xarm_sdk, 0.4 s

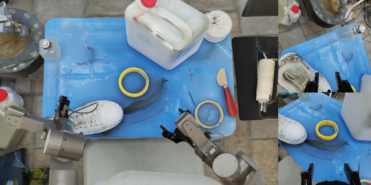R 243 -87 113, 58 49 -65, 65 -76 0, 69. L 291 247 157, 52 20 -83, 83 -35 43, 37. Camera 124 19 1271, 18 -1 -98, -3 -100 0
right.set_servo_cartesian([243.3, -87.4, 112.8, 179.6, -49.8, 40.6])
right.set_gripper_position(832)
left.set_servo_cartesian([291.4, 247.2, 156.9, 152.5, -20.6, 77.4])
left.set_gripper_position(445)

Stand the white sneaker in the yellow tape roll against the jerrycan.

right.set_servo_cartesian([243.3, -87.2, 113.0, 179.7, -49.8, 40.5])
right.set_gripper_position(848)
left.set_servo_cartesian([277.2, 253.4, 144.8, 155.1, -12.1, 91.2])
left.set_gripper_position(437)
